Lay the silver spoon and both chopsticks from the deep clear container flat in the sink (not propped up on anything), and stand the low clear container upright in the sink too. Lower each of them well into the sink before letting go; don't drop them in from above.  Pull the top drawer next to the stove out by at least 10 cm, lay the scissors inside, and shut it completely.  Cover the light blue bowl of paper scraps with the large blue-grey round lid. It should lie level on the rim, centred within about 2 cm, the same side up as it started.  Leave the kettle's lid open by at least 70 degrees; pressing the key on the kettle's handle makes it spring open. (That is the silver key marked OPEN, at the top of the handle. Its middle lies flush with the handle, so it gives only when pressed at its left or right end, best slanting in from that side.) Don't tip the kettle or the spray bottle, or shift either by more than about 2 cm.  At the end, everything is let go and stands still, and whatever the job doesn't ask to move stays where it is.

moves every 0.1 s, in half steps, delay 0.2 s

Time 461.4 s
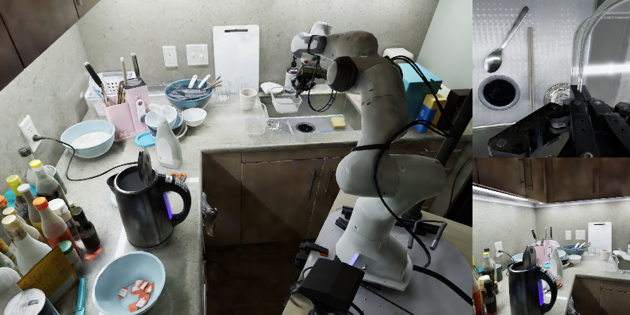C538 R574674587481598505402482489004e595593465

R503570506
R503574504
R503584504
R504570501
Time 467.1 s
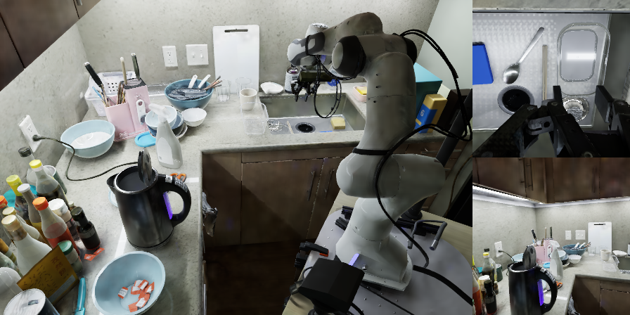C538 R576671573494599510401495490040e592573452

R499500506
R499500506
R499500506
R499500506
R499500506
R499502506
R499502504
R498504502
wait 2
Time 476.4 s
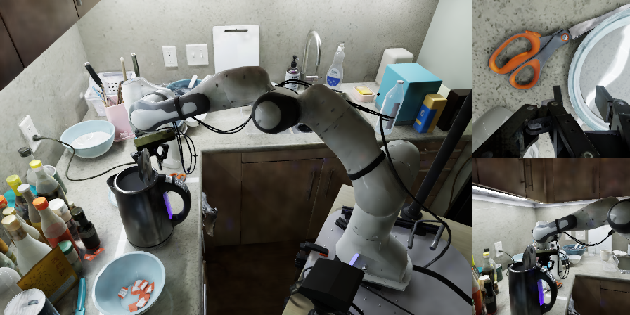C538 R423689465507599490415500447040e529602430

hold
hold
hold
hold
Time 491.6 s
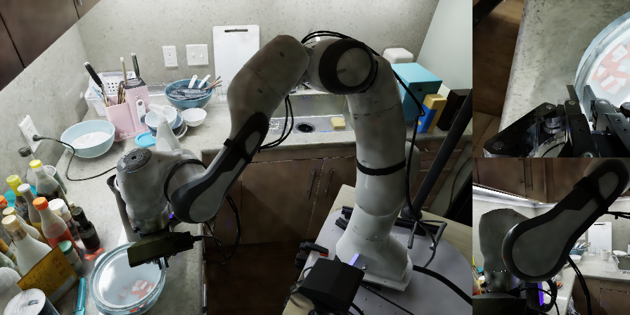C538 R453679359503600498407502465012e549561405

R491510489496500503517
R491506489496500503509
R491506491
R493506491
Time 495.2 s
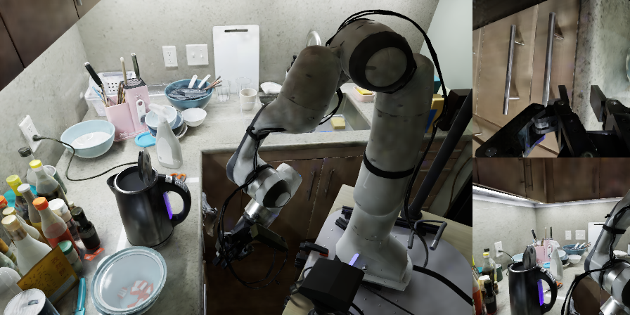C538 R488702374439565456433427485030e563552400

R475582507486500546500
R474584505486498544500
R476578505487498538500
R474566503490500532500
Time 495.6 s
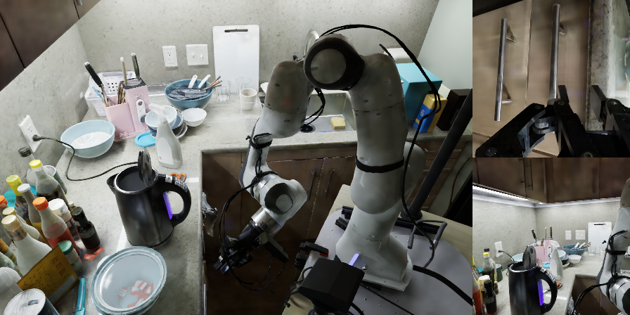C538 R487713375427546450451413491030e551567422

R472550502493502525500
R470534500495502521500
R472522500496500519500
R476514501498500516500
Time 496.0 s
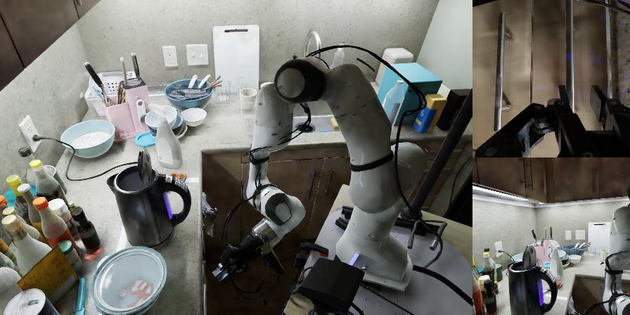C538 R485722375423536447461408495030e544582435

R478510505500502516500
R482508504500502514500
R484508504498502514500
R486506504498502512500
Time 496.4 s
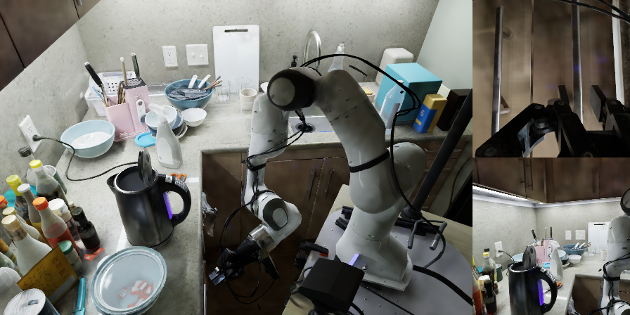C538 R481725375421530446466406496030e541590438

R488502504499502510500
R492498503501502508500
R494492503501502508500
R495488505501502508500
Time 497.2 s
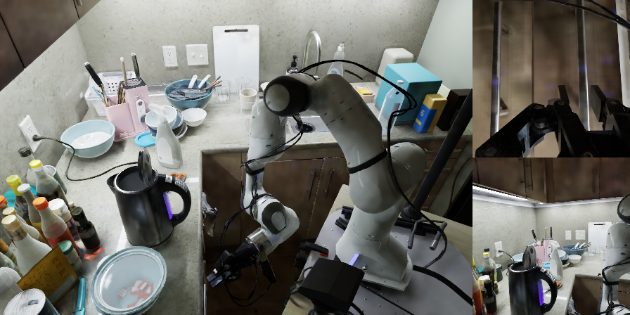C538 R480727374420526445471404498030e540595440

R501494504
R503496504
R502496502
R504498499
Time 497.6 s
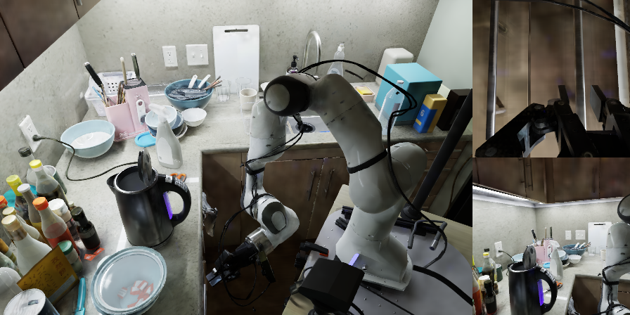C538 R479727375420525446472404497030e540595441

R504498497
R501498496
R499498496
hold
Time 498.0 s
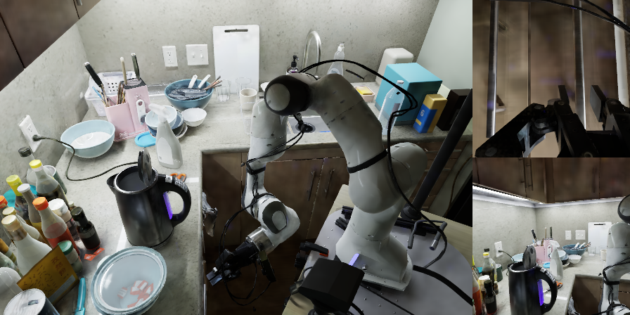C538 R479726375419525446472404498030e540595441

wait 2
R471502496501500506500
R445506493499500510500
R433508495501500510500
R430514493
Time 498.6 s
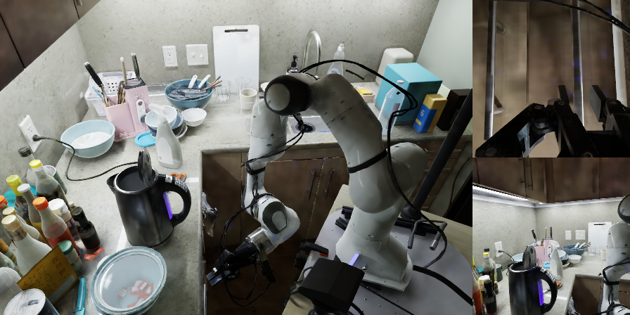C538 R478726375419524446473404498030e540595441

R451516492500500502470
R469518494500500498470
R481516496499500496473
R479508497500500498483
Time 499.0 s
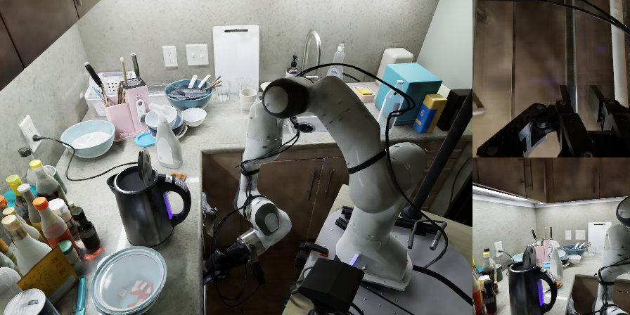C538 R471726374418520446478403498022e539597441

R477502497500500500487
R477502497500500500487
R477502497500500500487
R477504497
R477504497
R477502497
R477504497
R500504498502500484490
R520506501504500469490
R543506502504500453490
R563508504507500443490
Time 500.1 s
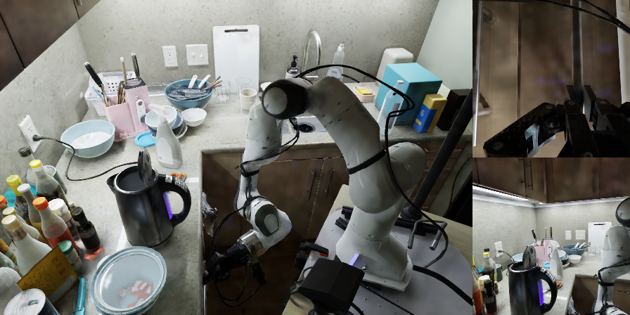C538 R472727374419522446476403497013e539597441

R586510507508500436490
R602510509508500434490
R618512511508500434490
R627512512510502434490
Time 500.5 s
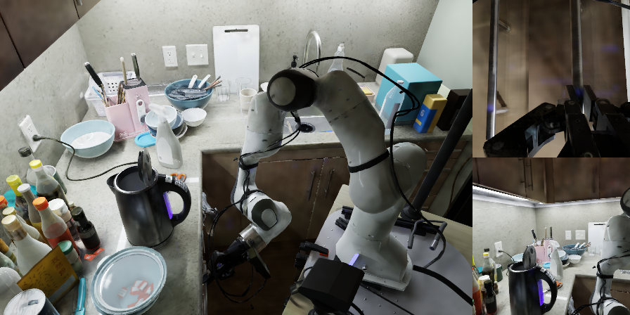C538 R476727375425538446457410496013e541588437

R606512510507502447490
R610514510508502451490
R614514511506502455490
R614514511506504457490
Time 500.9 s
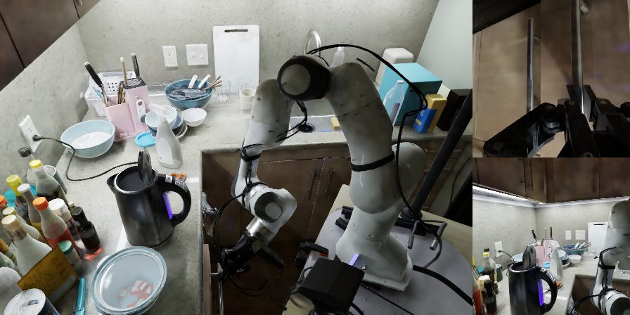C538 R488727376436555446438422494013e544578431

R625516512507502459490
R633516513507502461490
R623516512505502465490
R623516512504502469490
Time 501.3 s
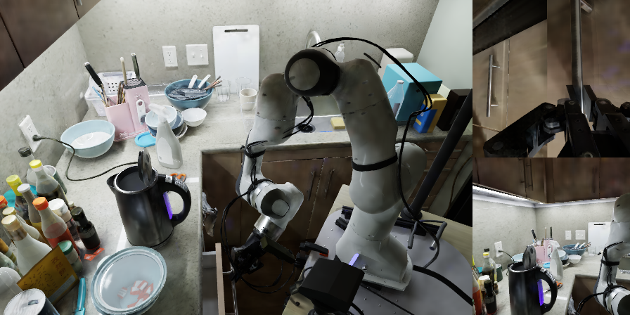C538 R499727377443564448429430493013e547572428

R621516512504502471490
R598516509503500475490
R578518508503500479490
R549514504502500482517
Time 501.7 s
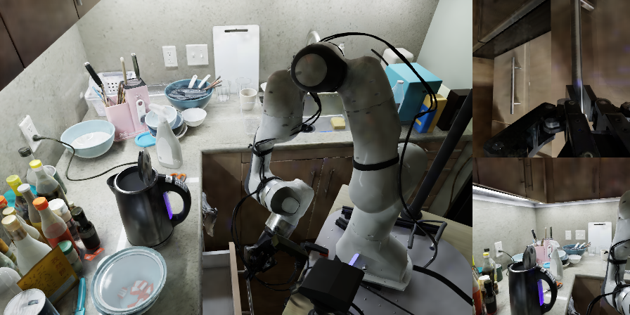C538 R510726378448568449424436492013e550569426

R527510503502500484517
R535478522502498484517
R541444539502498486509
R526418547512494484540
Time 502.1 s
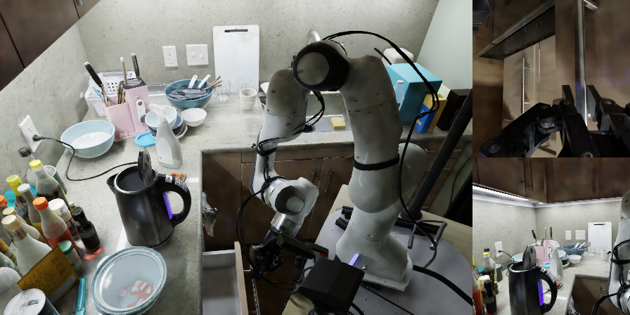C538 R515727379451570449421439492025e552567426

R511402551524492481540
R491396541535488477540
R476394531543484474540
R469394526547484474537
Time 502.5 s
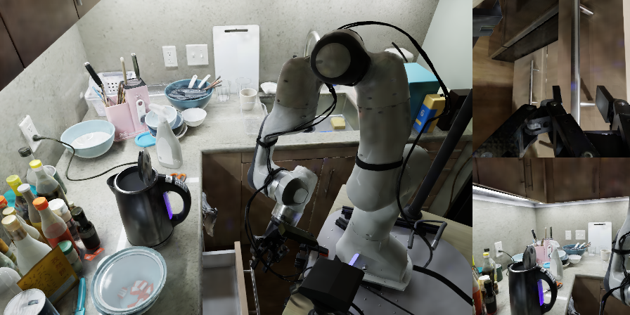C538 R518719382458574448418444487046e560558417

R467396523549486475529
R465398523549488477520
R465400525547490478511
R465402525548494480500
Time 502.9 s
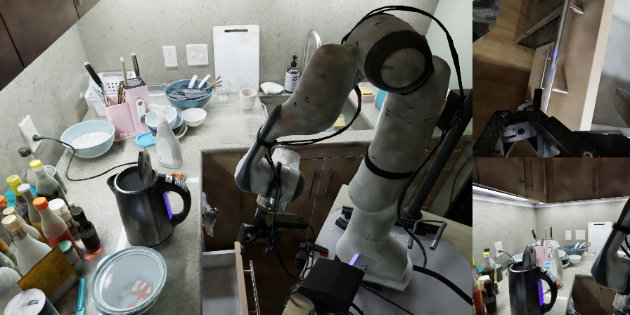C538 R513706384475587458414460468081e573548392

R464402521546496480500
R474426514533500488500
R479448509522504495500
R485470508510506501500
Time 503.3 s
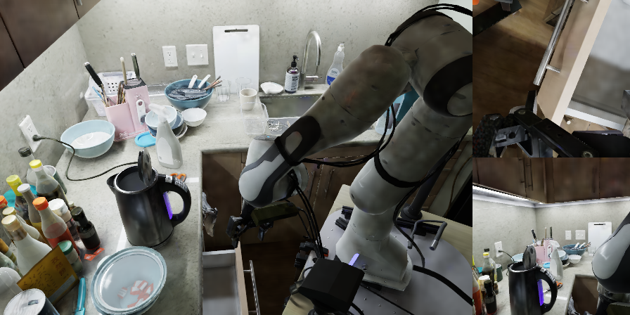C538 R509694387488597477414479453088e588546374

R489484506504506501500
R490490503
R492490501
R492490497
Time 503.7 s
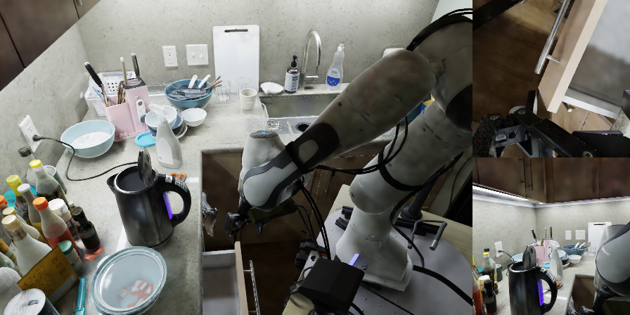C538 R507690388489598484414483452088e594547367

R491490495
R491492495
R491494495
R494496497
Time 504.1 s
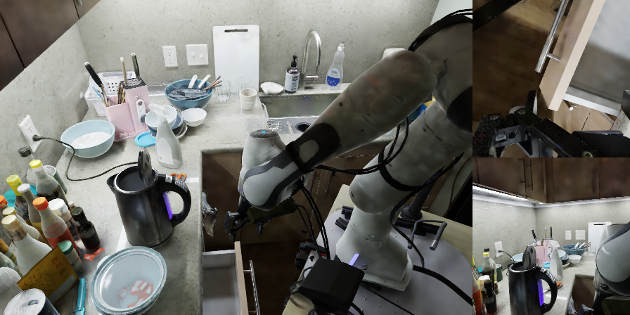C538 R507689389489598484413483454088e594548366

R497500496
hold
hold
hold
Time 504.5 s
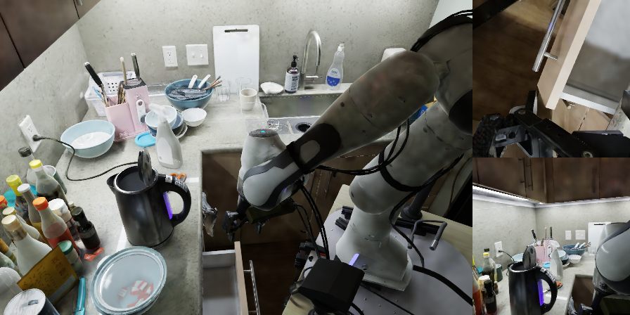C538 R506689388489598485413483454088e594548366

R488502520500482498500
R475502540502466498500
R463504559502454498500
R454506567500448498500
R451510569498444498500
R448510565496444499500
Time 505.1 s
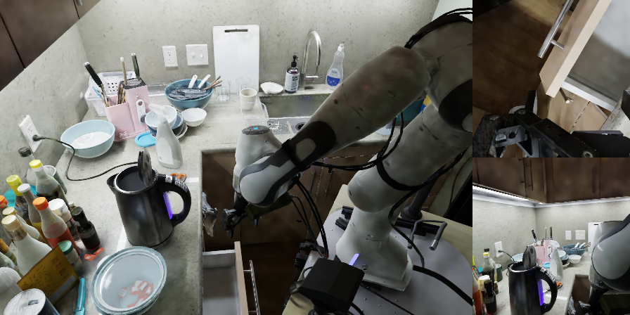C538 R504688394493599488421487440088e591547368

R448510563496442501500
R448510563496442501500
R448510563496442501500
R448510563496442503500
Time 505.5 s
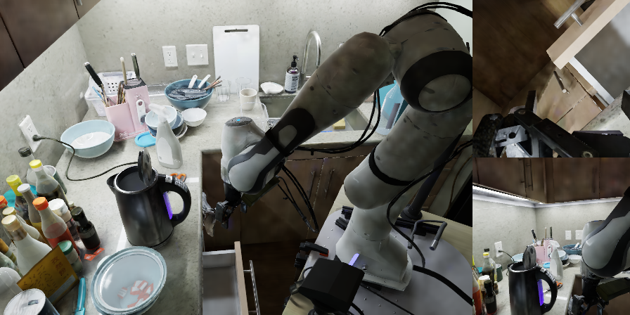C538 R498688405498599490440491421088e582546379

R448510563496442503500
R448512565496442503500
R450512565496442503500
R450512565496442503500
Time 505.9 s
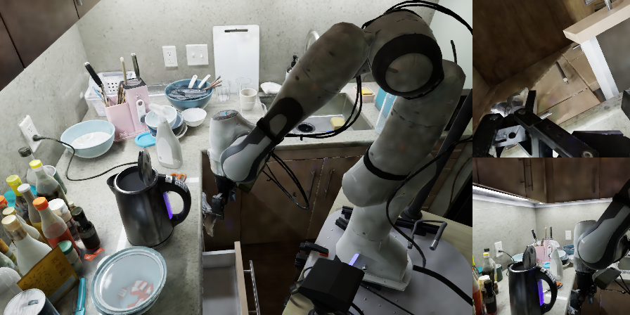C538 R492688416500600493465493407088e576547392

R448512565496442503500
R446514566498442502500
R438516569498442502500
R433518571498444502500
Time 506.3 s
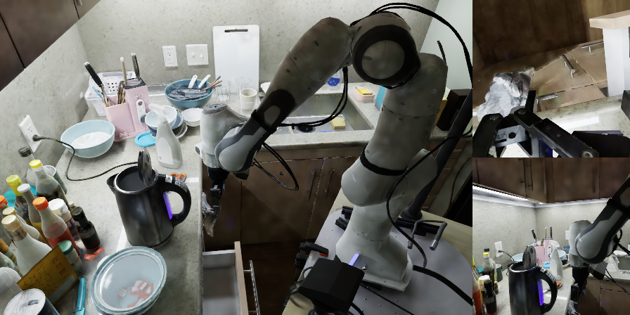C538 R485689427501600496492496400088e572549403

R444518552496456503500
R440522550496460503500
R436524549498460502500
R434522549498462502500
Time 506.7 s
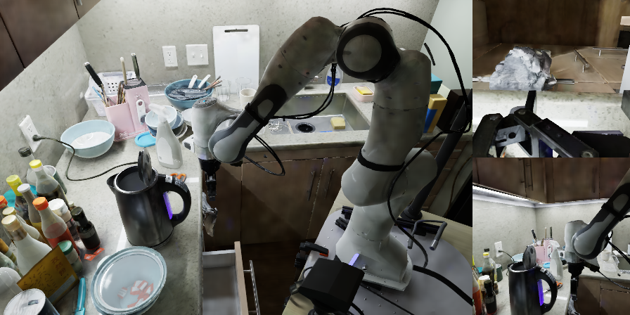C538 R478689437501600498516498401088e568553414

R428524552498462502500
R422528555500462502500
R419530559500460502500
R435528541500470502500
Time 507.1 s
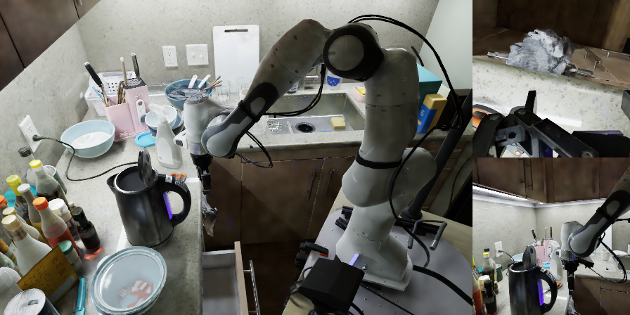C538 R470690446499600500532500405088e565557421

R433530543498470502500
R430530548500468502500e459560554
R422530555502464502500
R433528545500470502500
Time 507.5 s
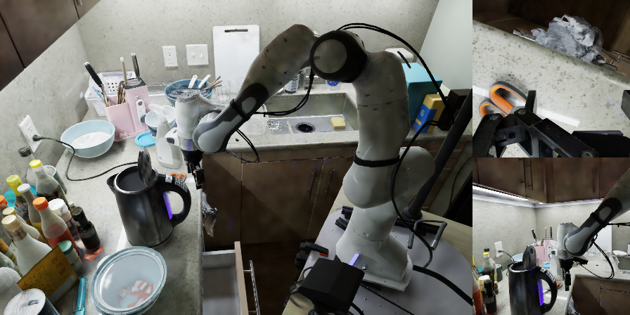C538 R461691454497600502545503411088e560563428

R435532539498472502500
R438532532498472502500
R441530530500474500500
R445530525500476500500
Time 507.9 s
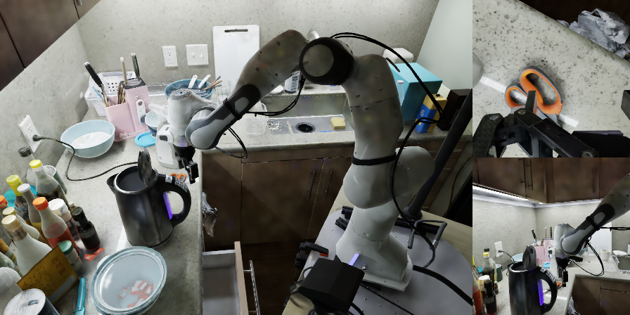C538 R452693462496600503556505417088e556570434

R456526516500480500500
R461526511498482500500
R467526506498484498500
R471526506500486498500
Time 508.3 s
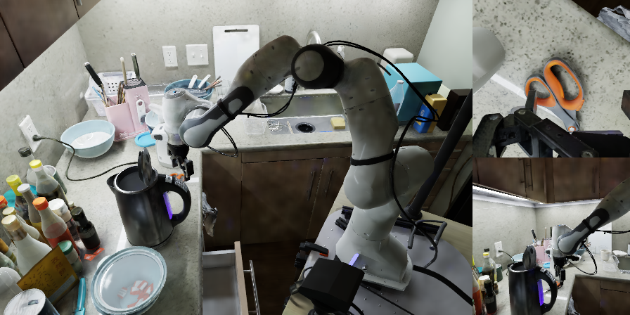C538 R446694466494600503562506422088e553575437

R470526504500486498500
R470526504500486500500
R470524504500486500500
R474524503500486498500
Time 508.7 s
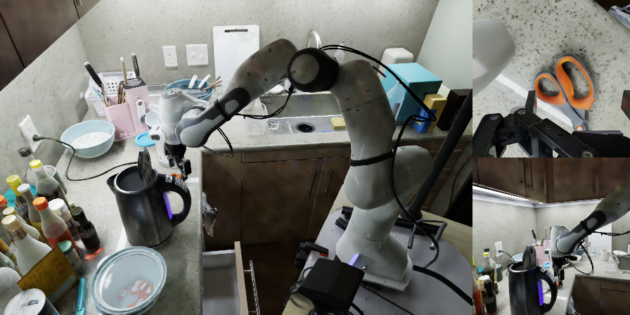C538 R443695467494600503565506424088e551578439

R480522501500488498500
R484520498500490498500
R487520496500490498500
R489518495500492498500
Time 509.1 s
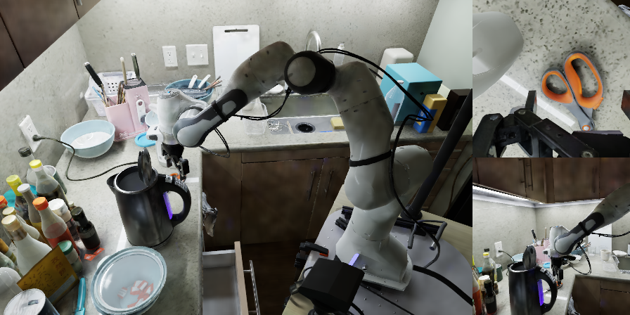C538 R441696468494600502567506426088e550580440

R491518495500492498500
R491518495500492500500
R491516493500492500500
R493510495
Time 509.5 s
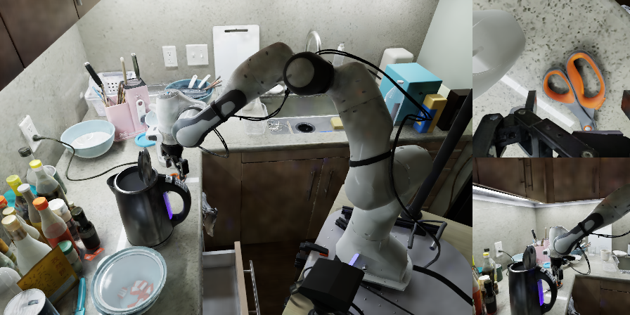C538 R441697469495600502568505427088e549581440

R494504499
hold
hold
hold
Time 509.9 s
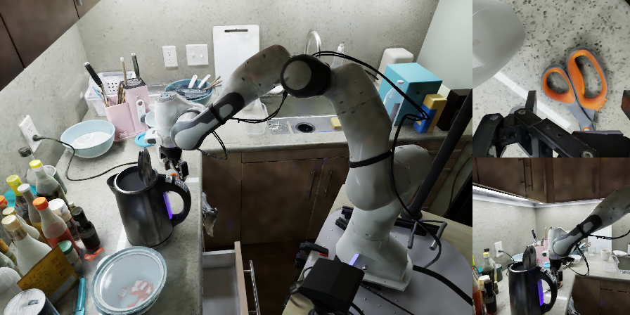C538 R440699468495600502570505429088e548582439

hold
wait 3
R503500496
R503500496
R503500496
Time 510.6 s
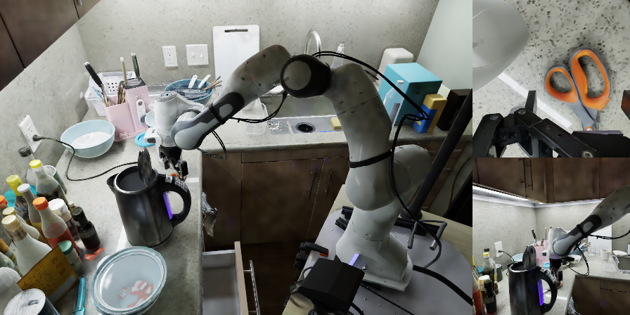C538 R439698468495600503570506429088e548582439

R503500496
R503500496
R503500496
R504500497
R504500497
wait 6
R500510502
R499522506
R499530506
R497536506
R495536505
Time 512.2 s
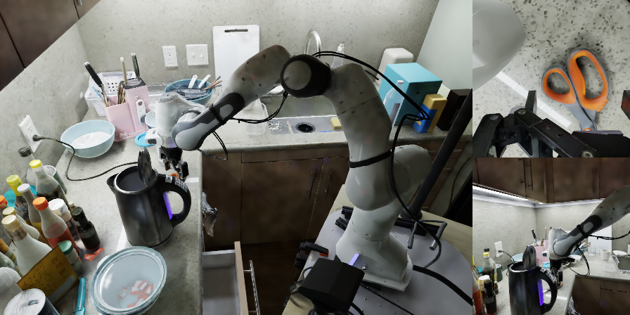C538 R440699468495600502570505429088e548582440

R493536505
R491532505
R491530505
R491524507504498499460
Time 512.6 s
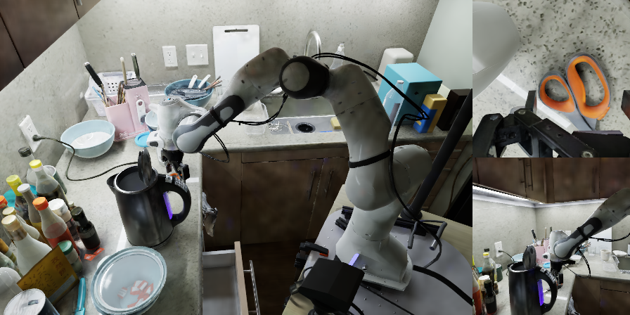C538 R441703468494600501569504428088e547584441

R489520508504498499460
R489516508504498499460
R491516507504498497460
R496520503504498497460
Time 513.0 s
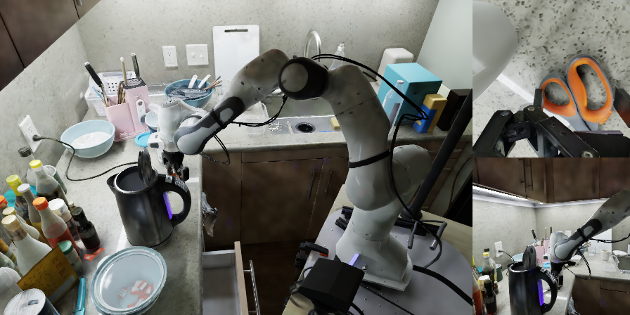C538 R440704468494600500569505428071e547585441

R496522503503498496460
R495518505504498497460
R497518504502500498460
R497518504502500498460
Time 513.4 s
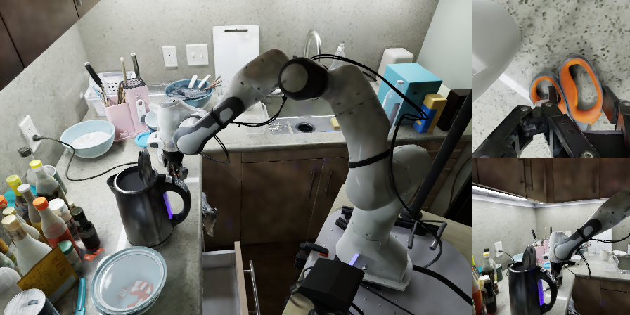C538 R440704468493600501569505428049e547585441

R497518504
R497518504
R497518504
R497518504
R530486498502516498490
R561454492501532496490
R590444492499540496490
R608434494499540496490
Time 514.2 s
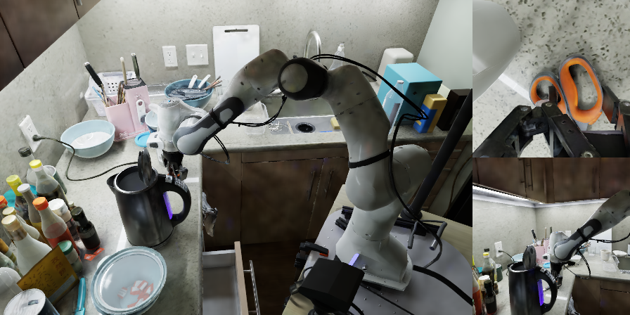C538 R441704468494600501567505426049e548584440

R614432493500538498490
R589444490500530498490
R589450486498530500490
R588452482498530500490
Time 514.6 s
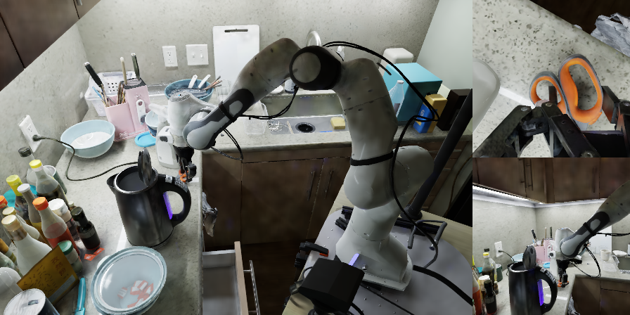C538 R453698469496600502553503415049e554575438

R593452484498532500490
R579456488498528500490
R573458488498526500490
R563462486500522500490
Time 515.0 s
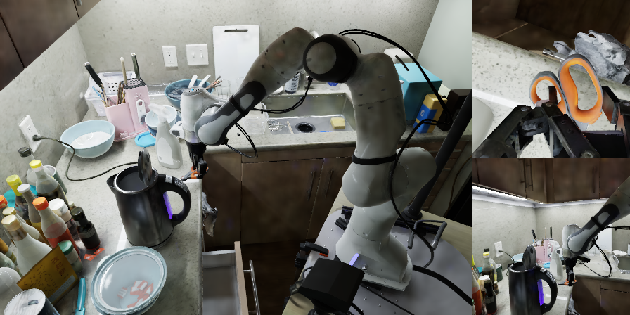C538 R464694468497600500541501409049e561567434

R555464487500520500490
R547468488500518502490
R539470489500516502490
R533472490500514502490
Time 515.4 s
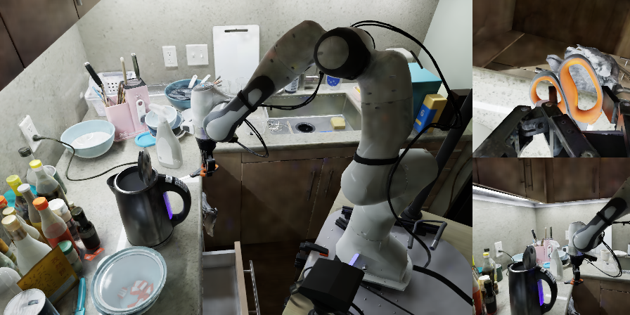C538 R473691468498600500532500405049e566561430

R527474490500512502490
R523476491500510502490
R521476491500510502490
R521478491500510502490
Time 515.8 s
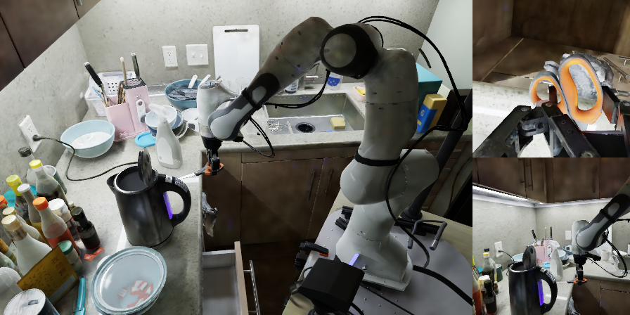C538 R478689468498600499527500404049e568558427

R517480492500510502490
R511480492500508502490
R505482491
R501484492
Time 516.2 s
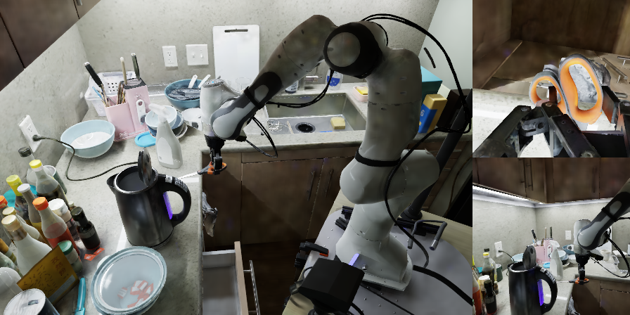C538 R480688468498600499524500403049e570557425

R501484492
R501486494
R501486496
R502490498
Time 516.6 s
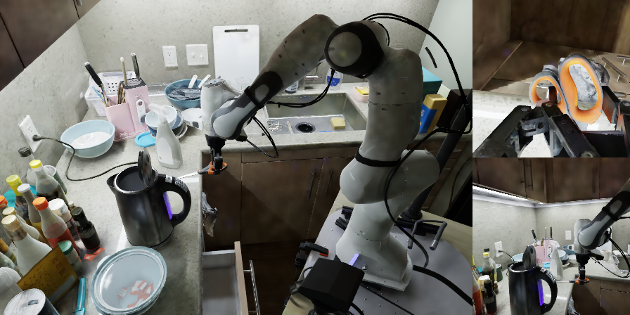C538 R481688467498600499523499403049e570556424

R502494498
hold
hold
hold
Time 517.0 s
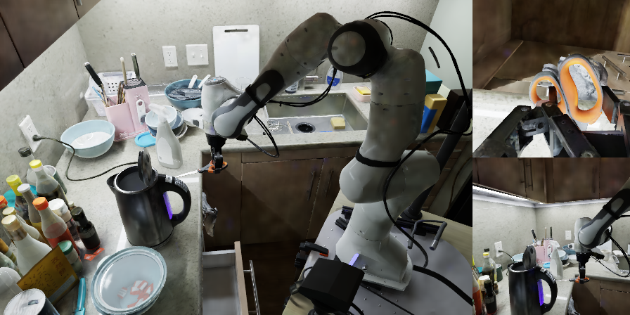C538 R481686467498600500522500402049e571555423

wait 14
R520504481501502494490
R541508460501504490490
R563510441502508486490
R561504446504508485490
R571496442506508483490
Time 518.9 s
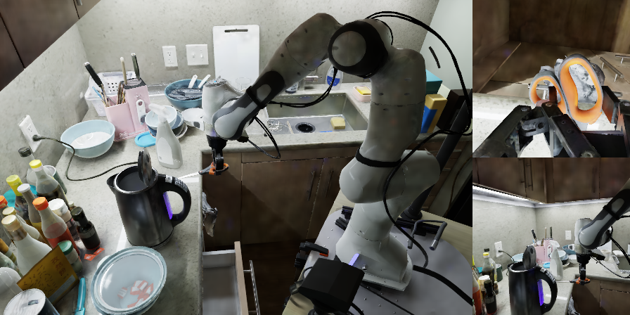C538 R483687464499600499521499402049e571555422

R577490439508510481490
R586490434509510479490
R576488446508508483490
R578488445508508483490
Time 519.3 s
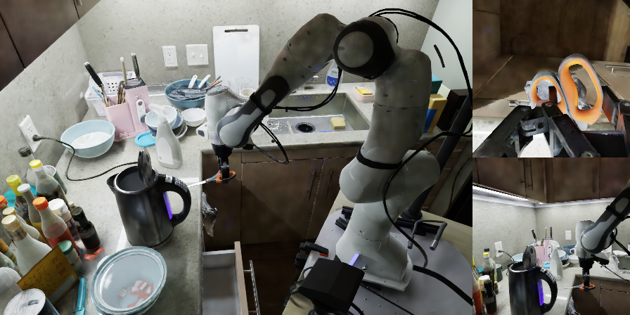C538 R490690456505600498517497401049e572553417

R583488443508510481490
R588490436509512479490
R574490448508510483490
R571490444508508483490
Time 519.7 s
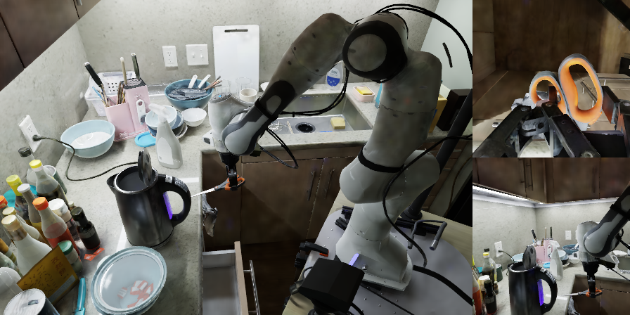C538 R499690447512599499513497401049e574550409

R573492438508510481490
R575494430508510481490
R570496420508510481490
R566498417508510483490
